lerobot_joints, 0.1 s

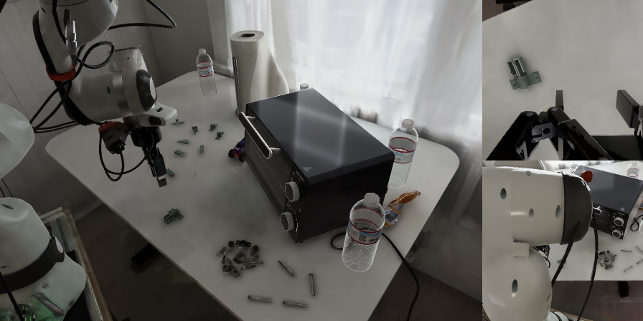R joints -43 19 69 -154 -49 145 73, 301 185 63, -5 -15 -99, 2 99 -15, 60. Camera 190 -541 647, 35 70 -62, 86 -51 -9
{"j1.pos": -43.0, "j2.pos": 19.0, "j3.pos": 69.1, "j4.pos": -154.3, "j5.pos": -48.9, "j6.pos": 145.3, "j7.pos": 72.9, "grip.pos": 69}

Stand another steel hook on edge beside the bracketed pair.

{"j1.pos": -25.8, "j2.pos": 16.7, "j3.pos": 62.0, "j4.pos": -150.2, "j5.pos": -54.0, "j6.pos": 141.4, "j7.pos": 97.4, "grip.pos": 68}
